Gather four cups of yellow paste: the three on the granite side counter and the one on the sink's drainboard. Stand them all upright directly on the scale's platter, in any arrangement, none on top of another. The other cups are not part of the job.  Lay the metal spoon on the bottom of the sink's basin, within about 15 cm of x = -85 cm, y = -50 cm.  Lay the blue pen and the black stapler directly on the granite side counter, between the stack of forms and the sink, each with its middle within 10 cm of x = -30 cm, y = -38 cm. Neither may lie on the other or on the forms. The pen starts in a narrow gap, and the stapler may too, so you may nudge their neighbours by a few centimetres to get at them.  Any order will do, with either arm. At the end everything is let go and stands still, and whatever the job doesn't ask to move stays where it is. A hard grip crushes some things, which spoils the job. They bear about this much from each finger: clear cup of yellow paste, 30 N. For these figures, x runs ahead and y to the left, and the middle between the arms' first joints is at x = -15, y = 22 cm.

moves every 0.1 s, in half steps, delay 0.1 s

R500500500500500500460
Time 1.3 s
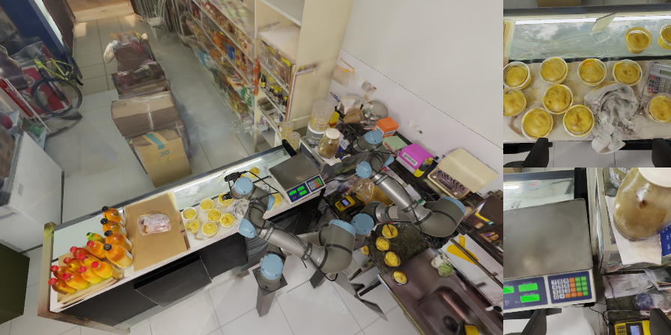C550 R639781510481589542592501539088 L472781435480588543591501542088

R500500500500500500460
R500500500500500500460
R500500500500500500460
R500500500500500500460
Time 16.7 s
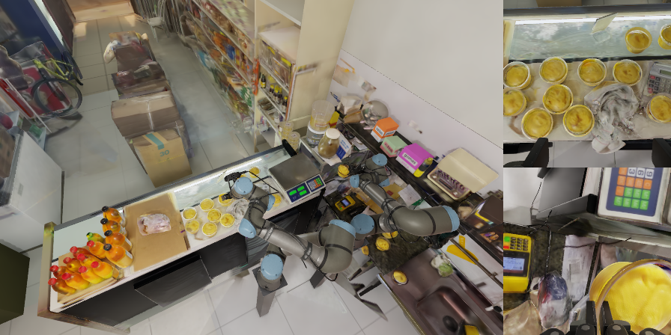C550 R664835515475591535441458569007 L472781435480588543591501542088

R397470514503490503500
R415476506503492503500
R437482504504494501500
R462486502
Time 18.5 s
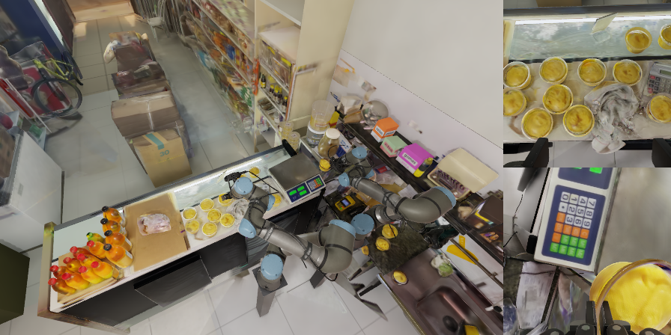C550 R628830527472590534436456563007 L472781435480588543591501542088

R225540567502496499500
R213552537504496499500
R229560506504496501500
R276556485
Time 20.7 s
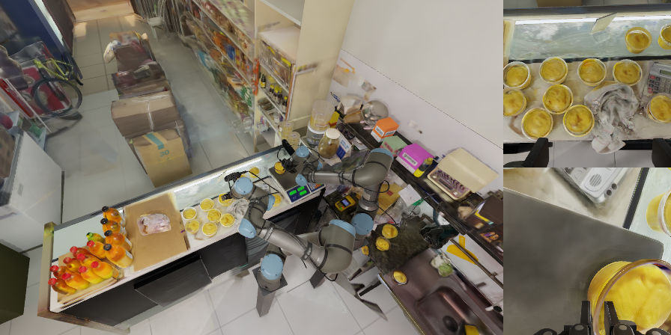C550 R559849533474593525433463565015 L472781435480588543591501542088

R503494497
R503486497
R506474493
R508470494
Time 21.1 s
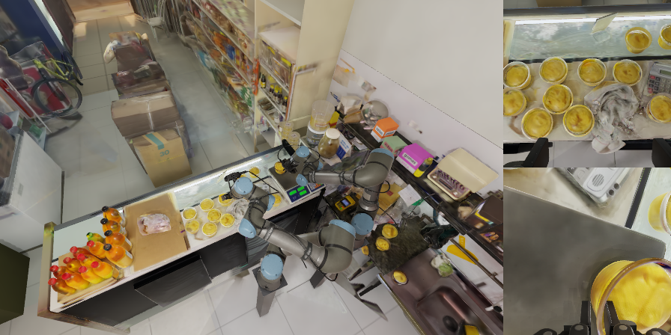C550 R560847532474593525433464565015 L472781435480588543591501542088

R508464492
R506466491
R503476495
R503476495
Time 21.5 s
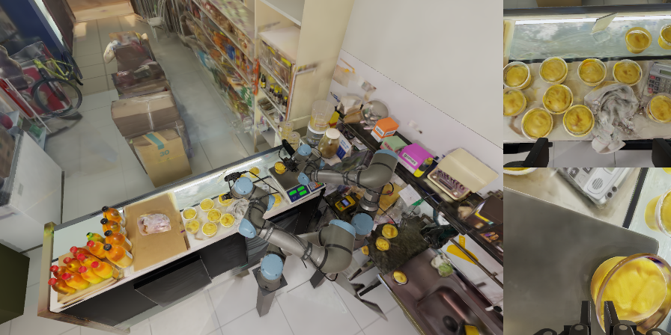C550 R561842531474593525433464565015 L472781435480588543591501542088

R505474495
R505474495
R503486497
R500496500
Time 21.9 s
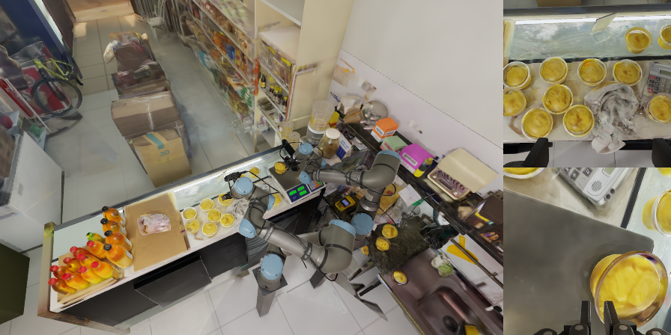C550 R562839530474593525433464565015 L472781435480588543591501542088

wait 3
R512500503
R544500512499502498500
R597502524499506496500
R651504532498508493500
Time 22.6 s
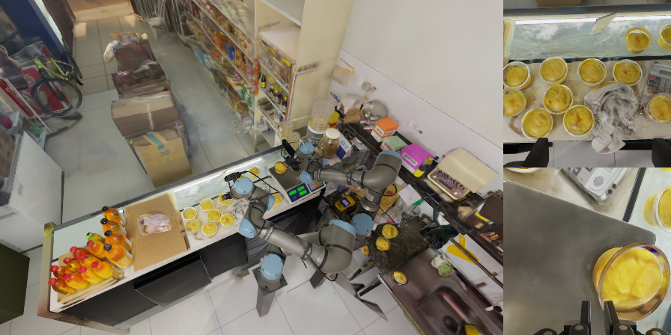C550 R569839532475594525434465566015 L472781435480588543591501542088

R697508530496510491500
R734512517495510488500
R760518497495512488500
R777526471492514490500
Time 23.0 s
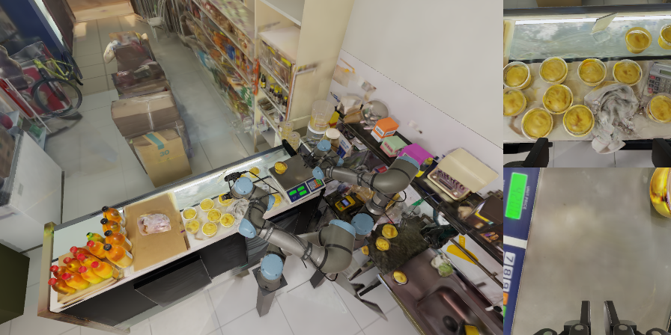C550 R609841536483596524436471571015 L472781435480588543591501542088

R783532440490516491500
R778538405490516491500
R763544376489514493500
R737550351489514495500
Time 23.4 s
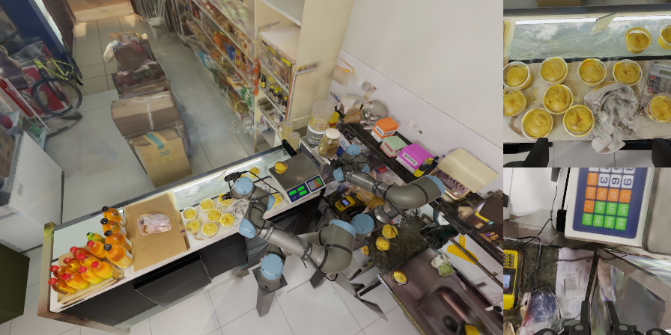C550 R660848521491598520442479579015 L472781435480588543591501542088

R707556330488516497500
R673560319488516499500
R638562318489514501500
R603562325489512501500
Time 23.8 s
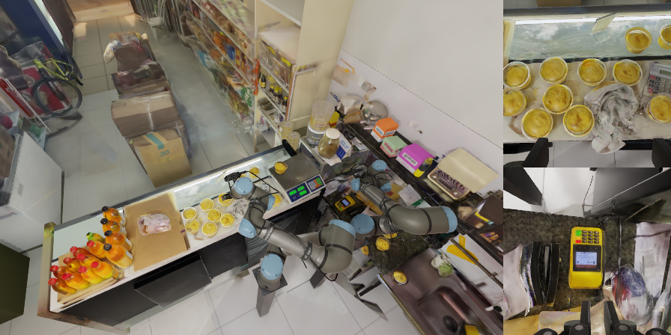C550 R694858490494599513450486585015 L472781435480588543591501542088

R573558337491512502500
R548554360493510502500
R531544386495508503500
R517534415497506503500
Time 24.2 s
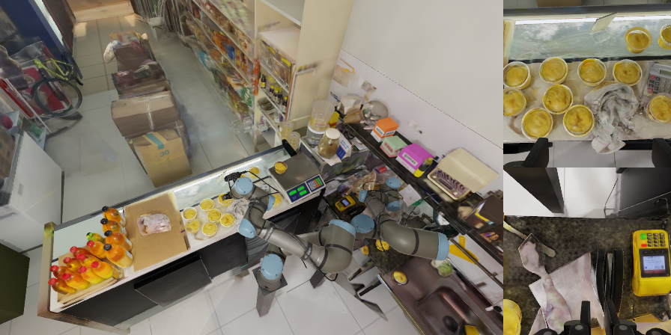C550 R705868463494599509455489589015 L472781435480588543591501542088

R508520448
R500510475
R500504494
hold
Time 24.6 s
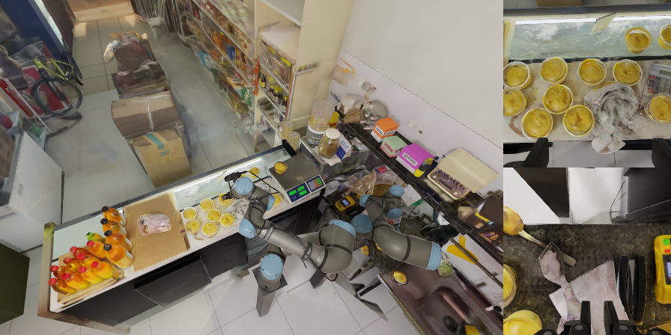C550 R706870457493599509457489590015 L472781435480588543591501542088

hold
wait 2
R501502498
R507506496499504502500
R516510494501506504500
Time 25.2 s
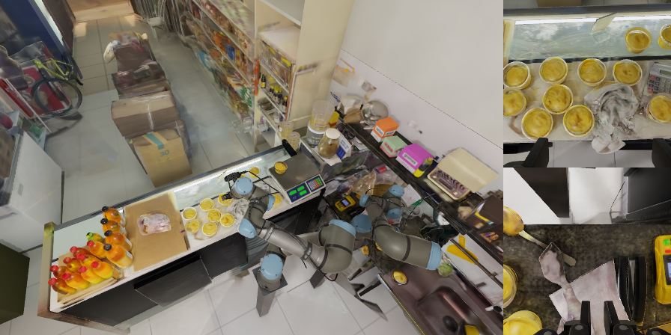C550 R707871456493599509457489590015 L472781435480588543591501542088

R525516490502510507500
R537520487504512507500
R544528481506514510500
R553536473508516510500
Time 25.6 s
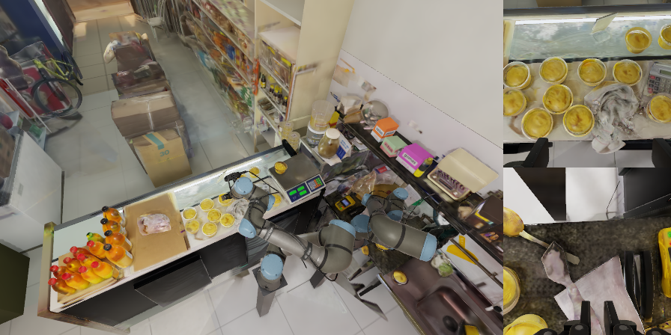C550 R712875454489599511465485592015 L472781435480588543591501542088

R557542464510518511500
R562546453512520509500
R563552442516520509500
R560558429519522507500
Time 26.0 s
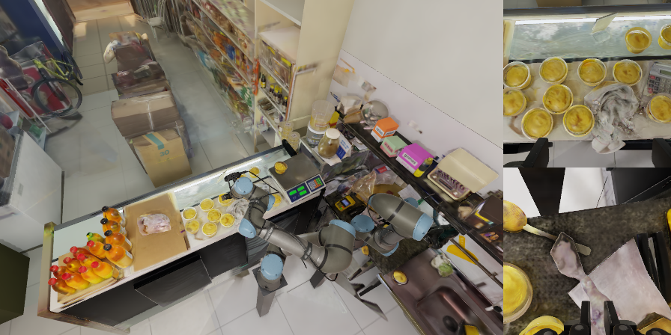C550 R723883446484597520477476594015 L472781435480588543591501542088

R555562419520524503500
R547564411518524501500
R538564407519524499500
R525564405519522497500
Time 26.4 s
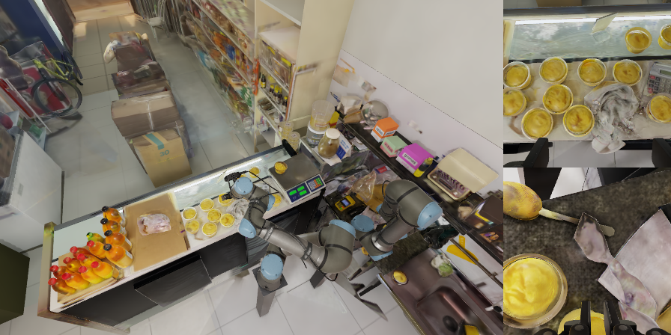C550 R732895430487593534492465593015 L472781435480588543591501542088

R517560407519522493500
R505556412517520492500
R497550420515520492500
R492544431513516491500
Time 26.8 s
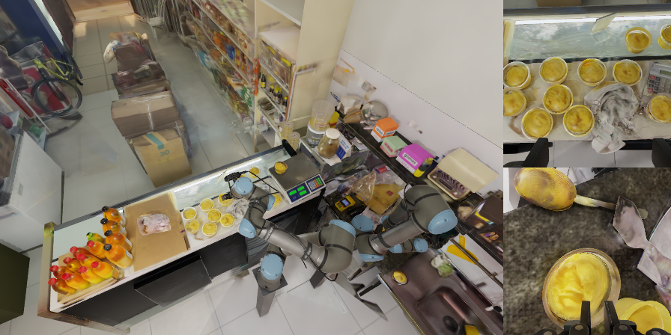C550 R733905414496589546502455589015 L472781435480588543591501542088

R490536445508514492500
R490526460506510493500
R494516476503506497500
R499506489
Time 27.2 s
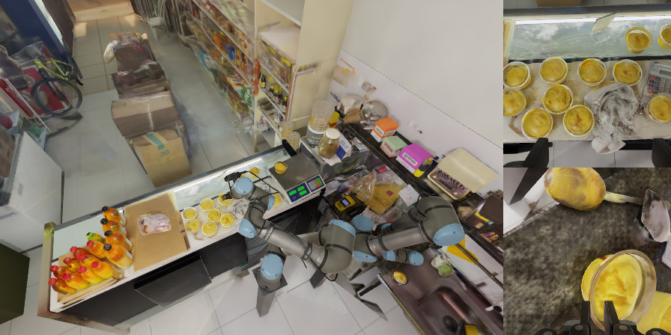C550 R731911406503587550506450587015 L472781435480588543591501542088

hold
hold
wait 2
R501506504
R502514509
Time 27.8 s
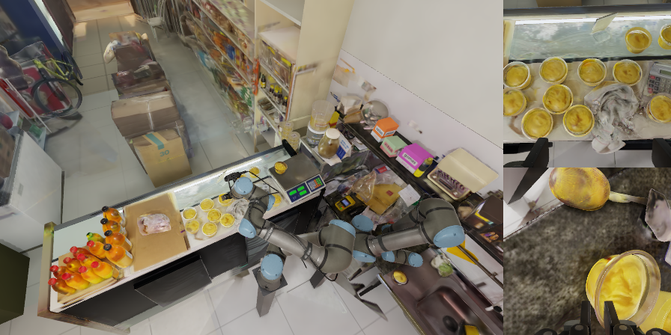C550 R732911405504587550506450587015 L472781435480588543591501542088

R501520513
R499520512
R499520512
R499522512
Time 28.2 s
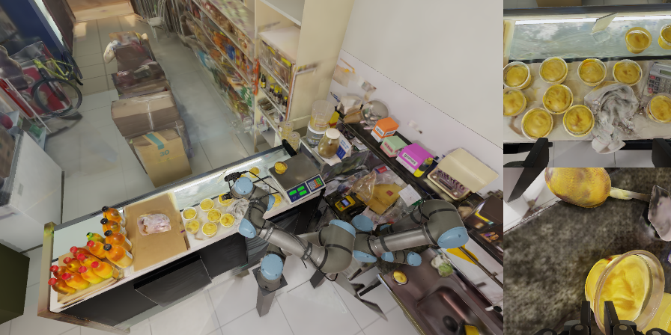C550 R732914407504587550506450587015 L472781435480588543591501542088

R499520512
R499520510
R500516508
R498514506
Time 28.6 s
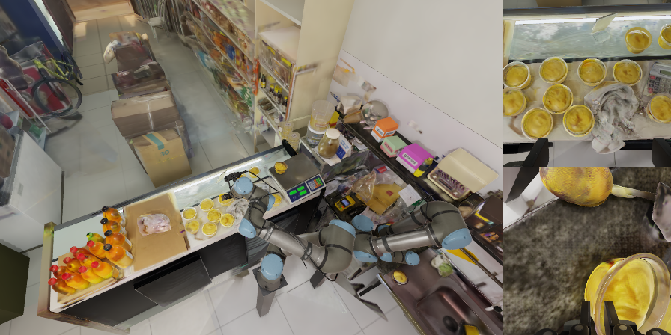C550 R732918409504587550506450587015 L472781435480588543591501542088

R499506504
R499504502
R499502502502500501493
R499502502502500501493
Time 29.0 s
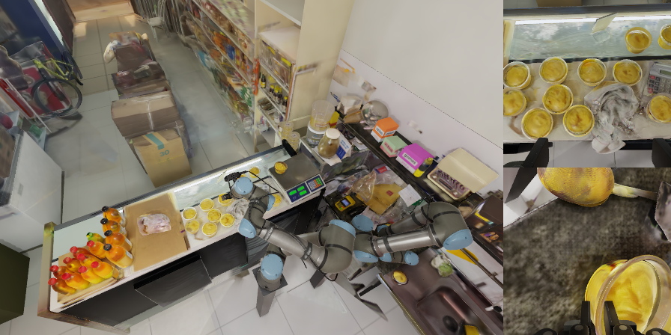C550 R732918410504587550506450586015 L472781435480588543591501542088

R499502502500500500493
R500500500
R498498499
R498494499
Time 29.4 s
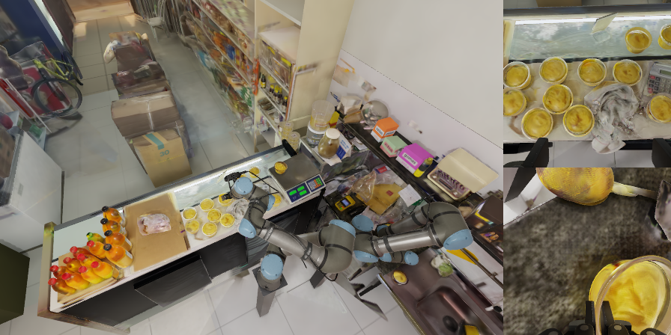C550 R732919410503587550506450587008 L472781435480588543591501542088

R500486500
R502482501
R500474500
R500472500
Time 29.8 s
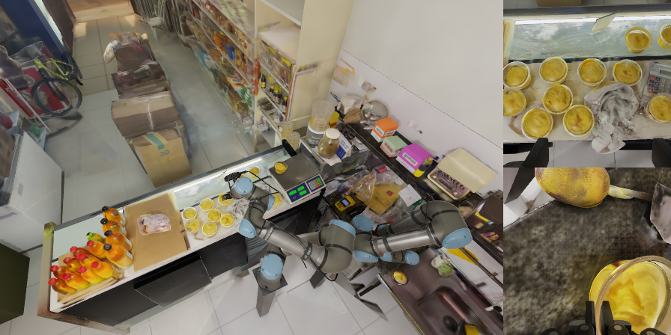C550 R732916410503587550507450587008 L472781435480588543591501542088

R502468501
R502468501
R502478501
R500490500
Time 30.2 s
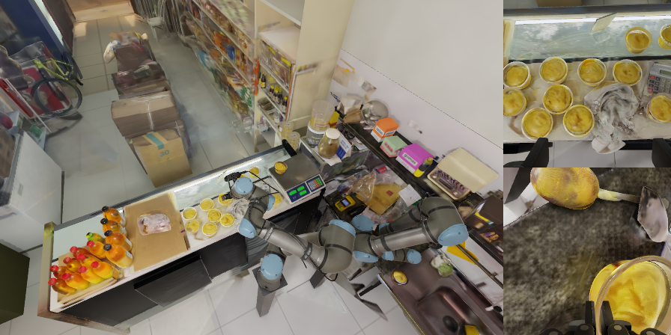C550 R732910410503587550506450587008 L472781435480588543591501542088

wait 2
R497496503498496499500
R488488507492482500500
R475476510485464502500
R467468508479452501500
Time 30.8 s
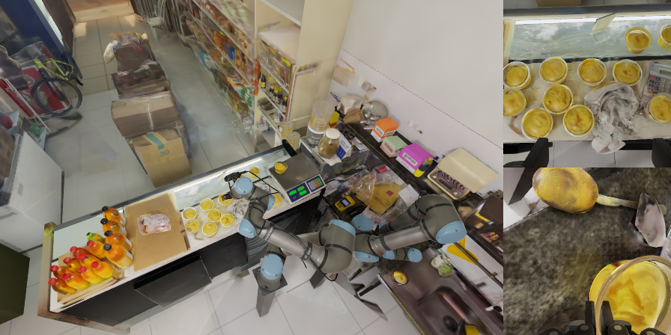C550 R730909411498589546498454589008 L472781435480588543591501542088

R465468505481454501500
R474478503485468500500
R487490501494484500500
R496498499
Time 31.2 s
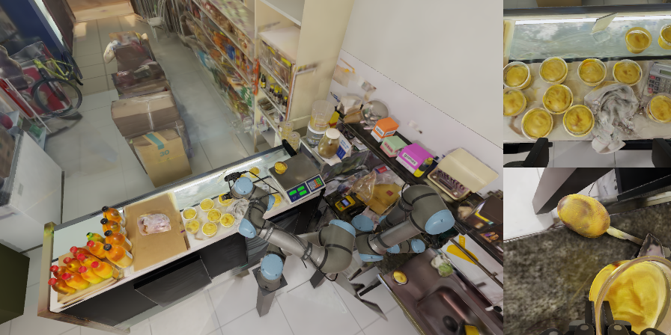C550 R725904412488593535478463590008 L472781435480588543591501542088

hold
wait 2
R503498505
R507494514
R513486528498496499500
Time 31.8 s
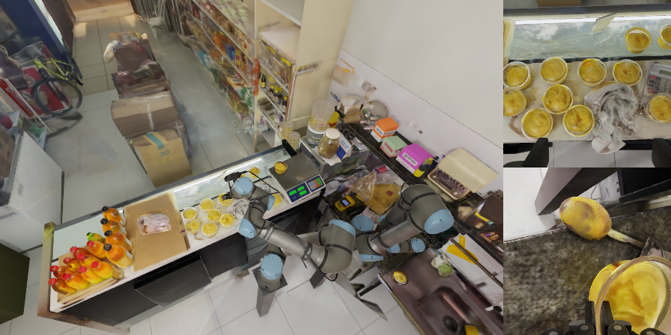C550 R725904412488593536478463590008 L472781435480588543591501542088

R519478544496494499500
R524470558496492499500
R525464575496490499500
R522458589494488498500
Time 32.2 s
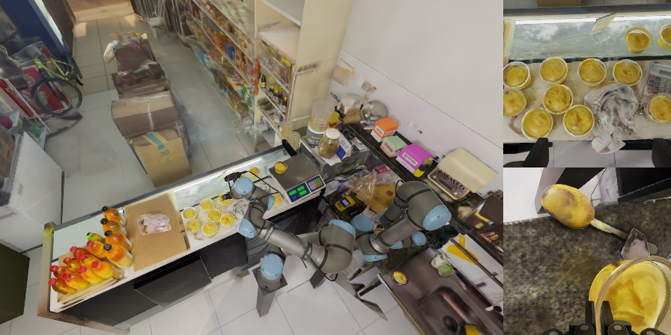C550 R728899422487593533474464590008 L472781435480588543591501542088

R516452604494488498500
R504446615495488497500
R493438626497486497500
R478434635497484497500
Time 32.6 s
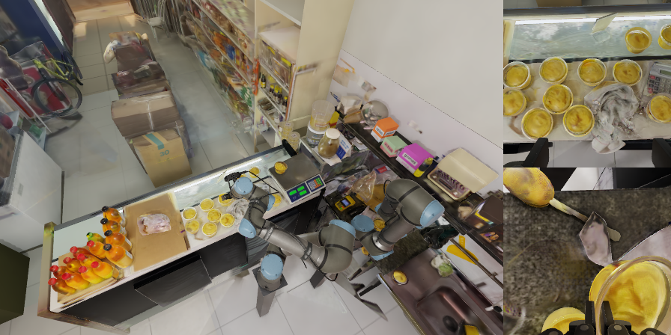C550 R729890442485595529466468588008 L472781435480588543591501542088

R463428637499484498500
R442426638501484496500
R425422631503484497500
R408422624503484497500
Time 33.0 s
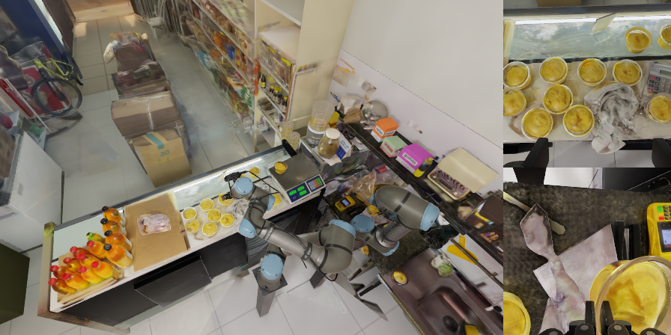C550 R720877467484595527456469584008 L472781435480588543591501542088

R396420611502484499500
R383420597504486499500
R377422581506486502500
R373426563508486502500
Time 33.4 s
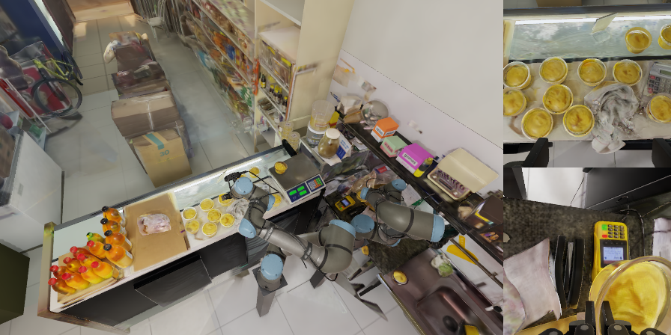C550 R699863485482594527449467579008 L472781435480588543591501542088

R373428547507486504500
R378432531507488506500
R387438519505488505500
R398446508505488505500
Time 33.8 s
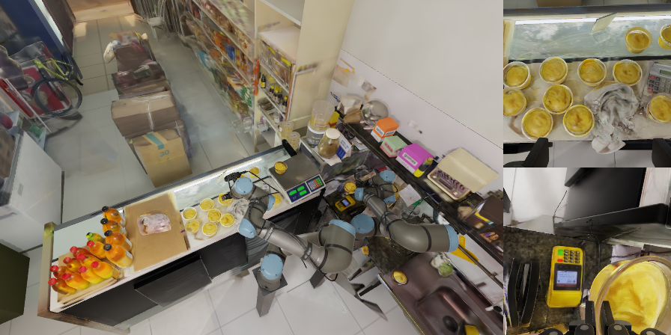C550 R677851492476593529443463573008 L472781435480588543591501542088

R411452499505490505500
R425460494502492507500
R440468492502494507500
R458476495501494504500
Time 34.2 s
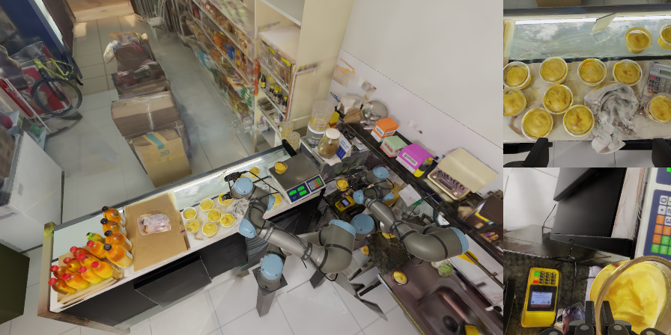C550 R663844491471591529440459569008 L472781435480588543591501542088

R474484495
R490492499
R498496501
hold
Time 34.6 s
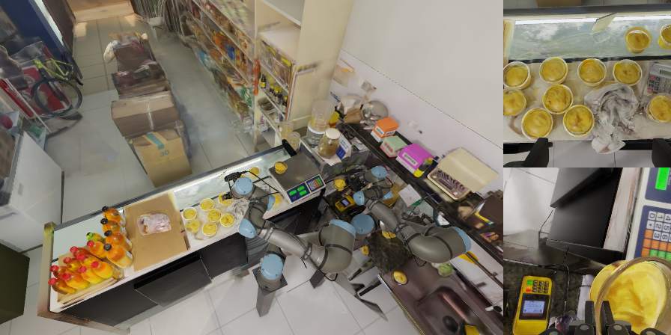C550 R659842490470591528440459568008 L472781435480588543591501542088

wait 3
R490496508
R466490526
R428482551497498497500
R385478575495496497500
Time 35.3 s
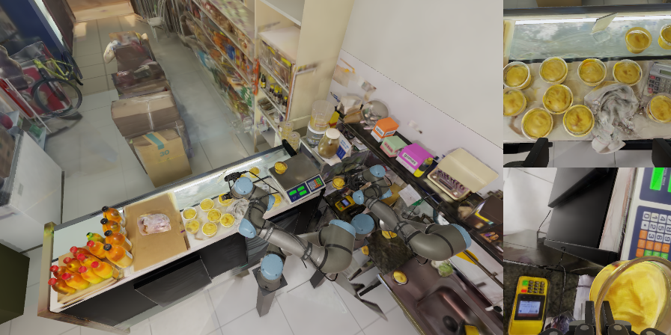C550 R654840494470591528440459568008 L472781435480588543591501542088

R341478583493496494500
R302486581495496495500
R271496567497496495500
R254510544499496498500
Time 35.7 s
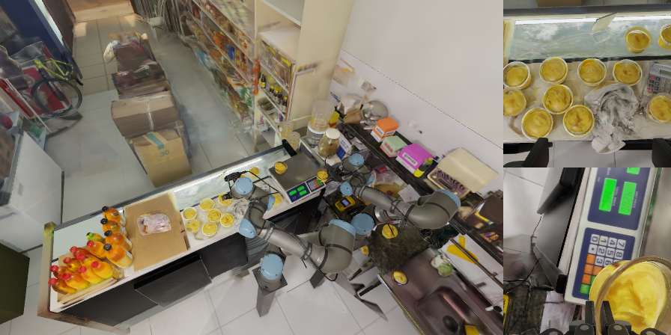C550 R620837509472593524436463568008 L472781435480588543591501542088

R256518515501496498500
R278524492
R323524479501496498500
R387518480
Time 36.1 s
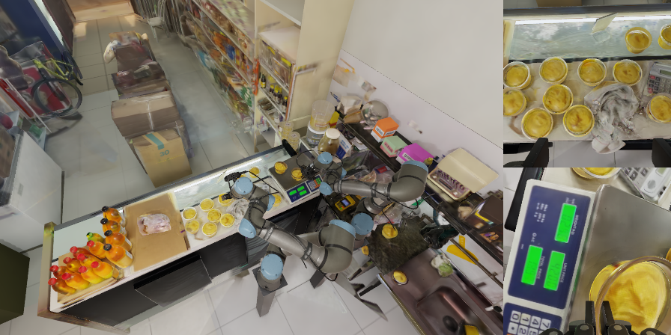C550 R580841510473593524434464566008 L472781435480588543591501542088

R451508489
R488502497
hold
hold
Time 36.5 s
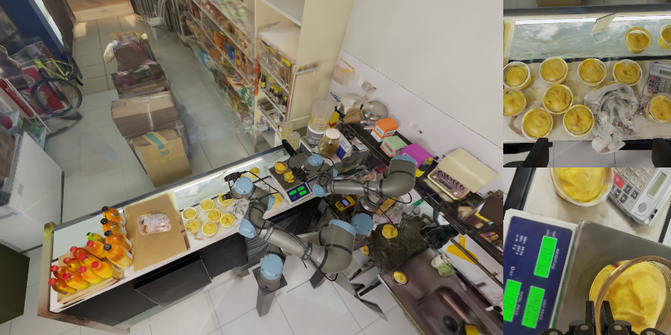C550 R573842508473593524434464566008 L472781435480588543591501542088

hold
R500512500
R499522502498500501500
R500528500
R500526500
R501520498
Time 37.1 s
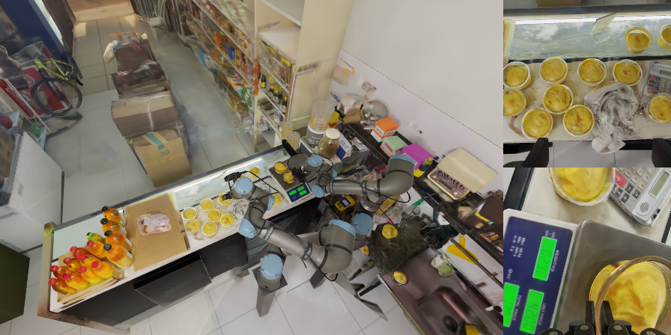C550 R573846509472593523434464566008 L472781435480588543591501542088

R500516500
R501510498
R502508499
R502506499498500499507
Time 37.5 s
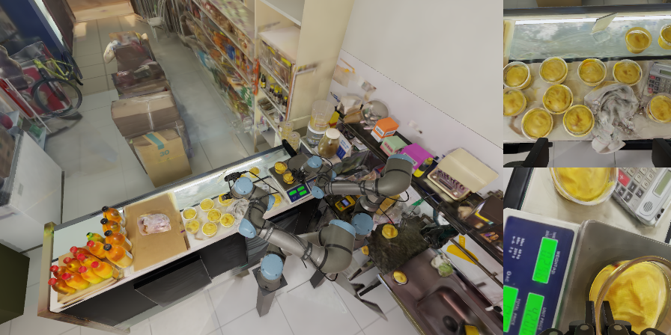C550 R573847509472593523434464566008 L472781435480588543591501542088

R502504499498500499507
R502502499498500499507
hold
R503492497
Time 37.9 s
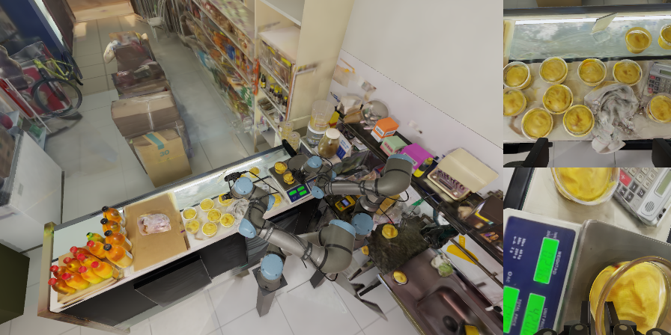C550 R573848509472593522434465566015 L472781435480588543591501542088

R505486497
R506476493
R508472494
R505478495
